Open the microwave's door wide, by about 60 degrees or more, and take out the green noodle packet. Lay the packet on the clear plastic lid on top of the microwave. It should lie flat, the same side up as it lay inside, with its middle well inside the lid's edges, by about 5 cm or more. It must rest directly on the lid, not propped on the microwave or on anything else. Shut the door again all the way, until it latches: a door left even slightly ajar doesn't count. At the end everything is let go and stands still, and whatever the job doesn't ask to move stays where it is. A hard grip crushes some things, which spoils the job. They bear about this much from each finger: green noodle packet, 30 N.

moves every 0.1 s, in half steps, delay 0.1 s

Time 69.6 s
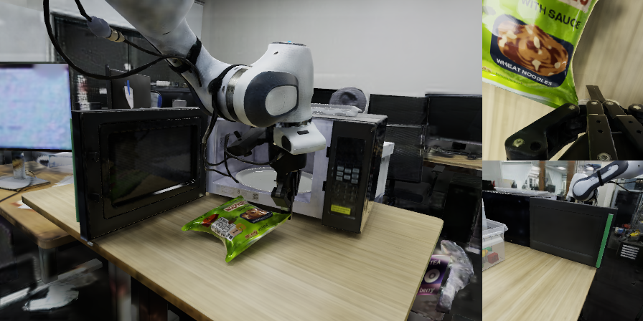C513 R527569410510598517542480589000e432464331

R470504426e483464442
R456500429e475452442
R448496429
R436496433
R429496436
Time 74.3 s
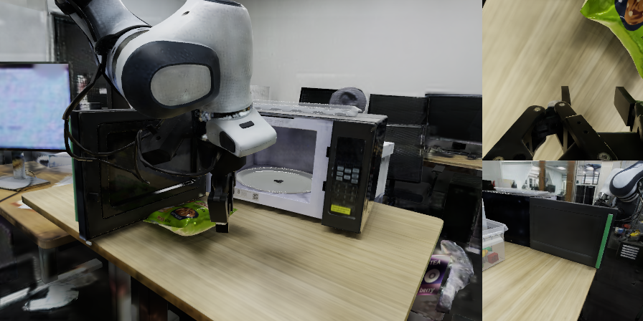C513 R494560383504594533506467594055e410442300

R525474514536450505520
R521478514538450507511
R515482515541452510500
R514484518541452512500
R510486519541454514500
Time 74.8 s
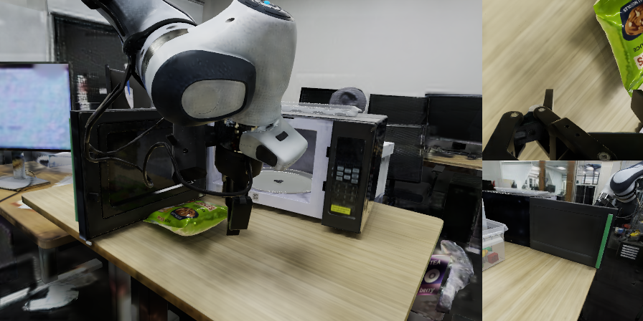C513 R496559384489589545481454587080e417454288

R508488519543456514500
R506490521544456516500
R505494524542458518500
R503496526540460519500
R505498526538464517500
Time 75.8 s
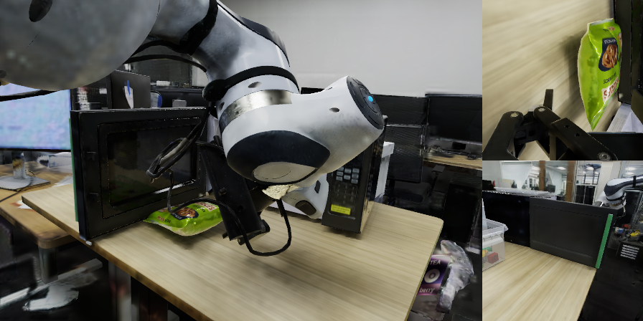C513 R490561391451564559462424552080e431481282

R511502502518484509500
R516500497513490506500
R517498493511494502500
R518496488508496500500
R518494486506498501500
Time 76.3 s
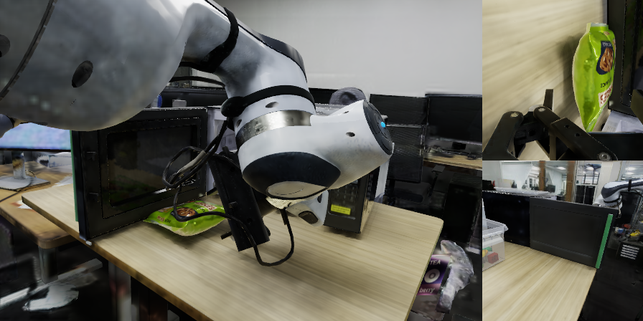C513 R489562393445559559461419545080e434487285

R516494487506498501500
R515496491
R509496496
R504498501
R501498504
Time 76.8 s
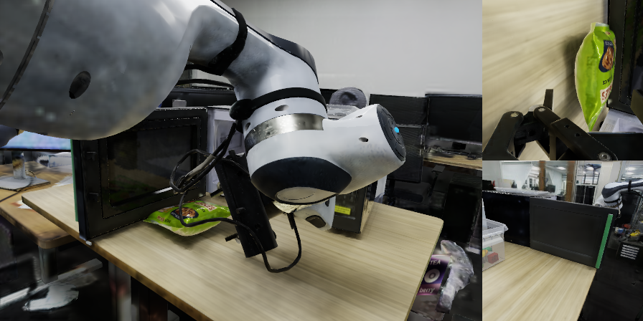C513 R491562391444557560461418542080e434488285

R499496504
R498496502
hold
hold
hold
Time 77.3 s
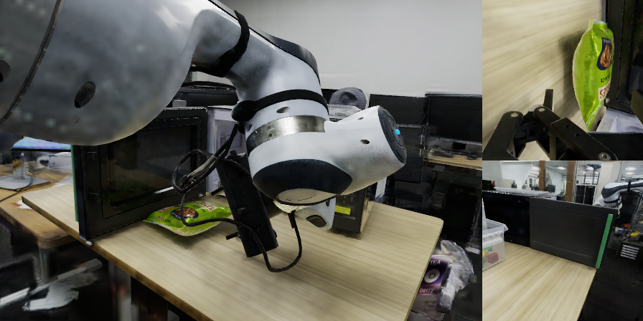C513 R491562392444557561461418541080e434490285

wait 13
R485514515505500507500
R472526532513500514500
R458532549520500519500
R453534562525500522500
R454530566526502519500
R458524567526502517500
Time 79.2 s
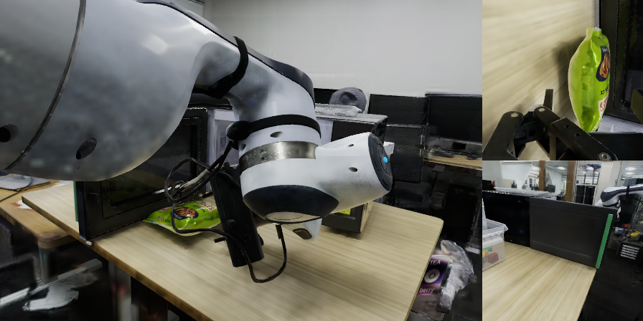C513 R485565395439549563468413537080e435494285

R465514564521502512500
R471508559518504507500e507512513
R476504554513504504500e507496513
R477502549510504500500
R482504542506500497500
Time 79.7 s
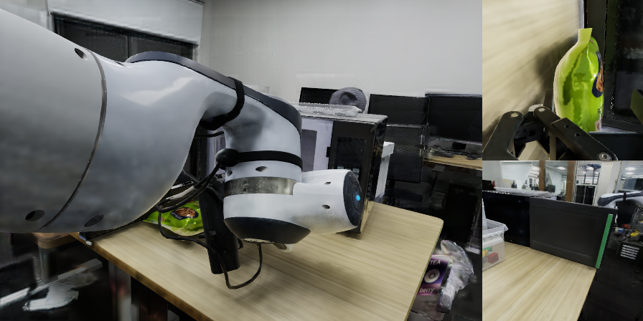C513 R478567404436538567476407529080e436500285

R485504538504498497500
R489504537504492497500
R495504538504488497500
R499504537504486497500e524486561
R502504532504484497500e525486568
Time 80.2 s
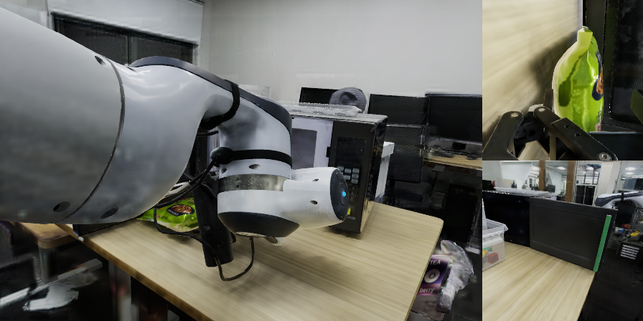C513 R474567409434537565475407527080e437500288

R503502528502484498500
R503502526502484498500
R503498526504484497500
R503498526504484499500
R503498524504488499500
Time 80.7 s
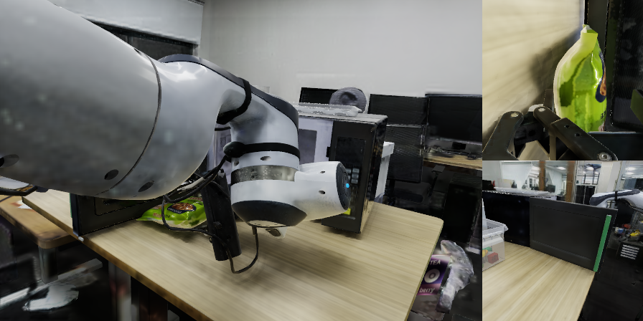C513 R474567412429538559472408526080e440499296

R504500522504492499500
R504500520506496499500
R501500516506496499500
R501500514506498501500
R501500514506498501500
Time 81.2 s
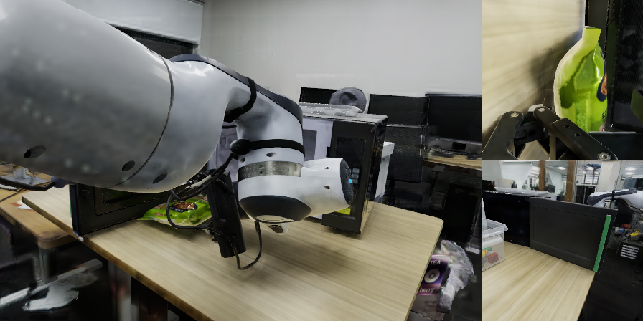C513 R474567413427539557471408525080e441499299

R501500514
R500498512
R498498509
R497496505
R496496501
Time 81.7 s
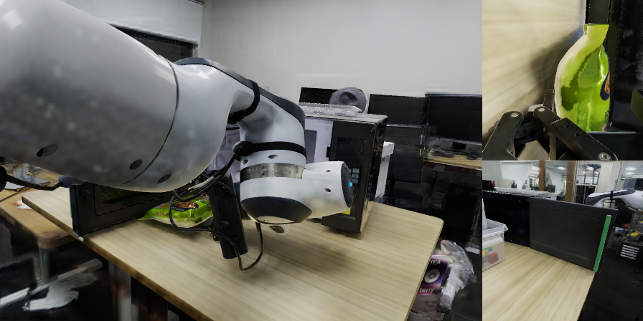C513 R475568415427537557470407523080e441500301

R496496501
R496498499
hold
R492498502
R489498504
R485498507
R481498510
R478498512
R474498515500500502500
R473498519e500486502
R470498522e498484502
R472500522
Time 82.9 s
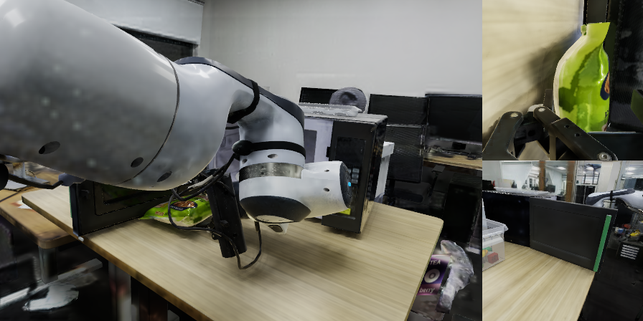C513 R474567415426537557471407522080e441499301

R471498520
R471498520
R471500520
R471500520
R471500520
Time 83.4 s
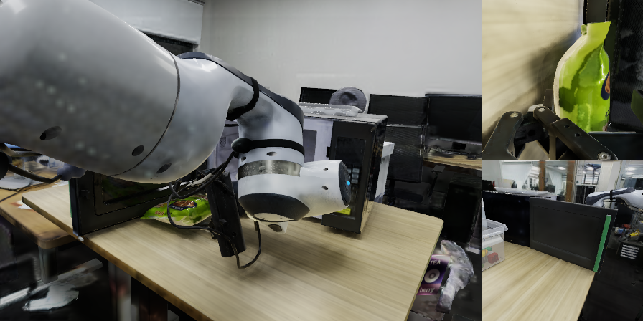C513 R474567415427537557471407523080e441498302

R471500520
R471500520
R474500523
R479500528
R482500532
R484500536
R484500536
R484500536
R479500528
R474500521
R470500514
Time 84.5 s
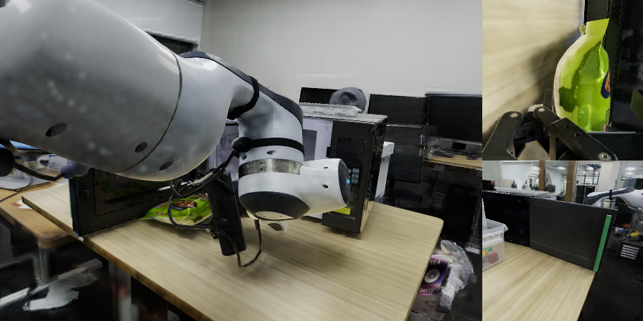C513 R474567416427538557470407523080e441498302

R465500509
R462500503
R459500500
R461500499e494484479
R462500501e495486483
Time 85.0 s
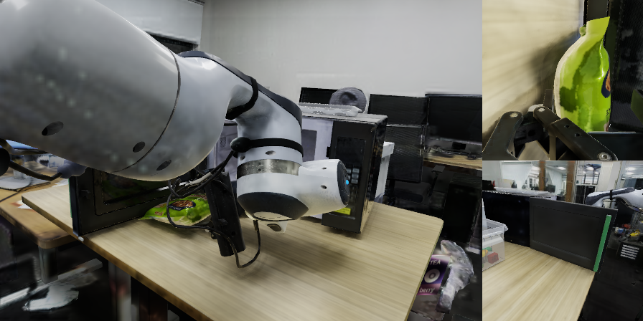C513 R474567416427537557471407523080e441497302

R467500506
R470502512
R474502515
R477502519
R477502519
R477502519
R477502519
R477502519
R477502519
R477502519
R477502519
R477502519
R484502513
R493502507500502502500
R498502502500502500500
R504502499498504498500
R507502497
R509508496495504493500
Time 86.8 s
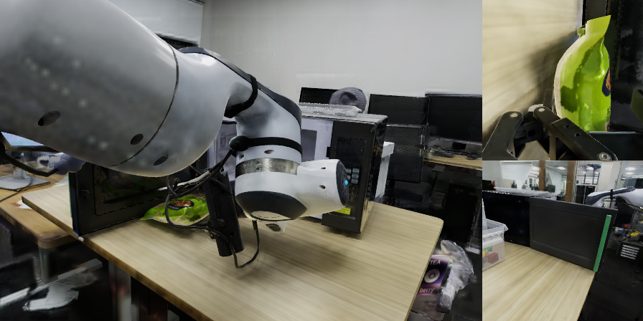C513 R473567415427537557471407523080e441496301

R509514496490504490500
R507522497487504486500
R505528495484504483500
R505528495487504484500
R505524493488502488500
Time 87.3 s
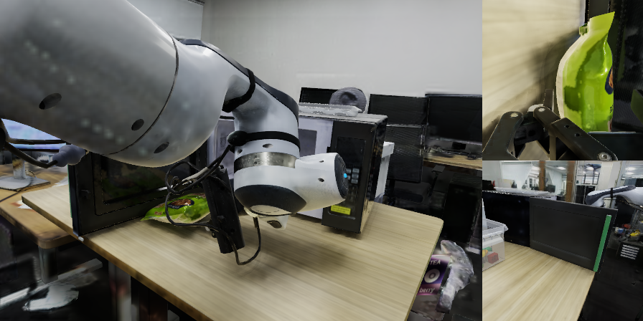C513 R474567416429541557468409525080e441494302

R504522491490502490500
R506522491490502492500
R506522491493504493500
R506522491493504493500
R504518491493504495500
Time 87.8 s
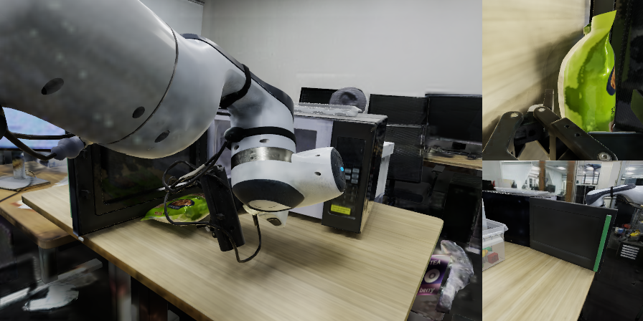C513 R474568416430544556465410526080e441492302

R504512489493502497500
R504506489
R504506489
R502504491
R501504494
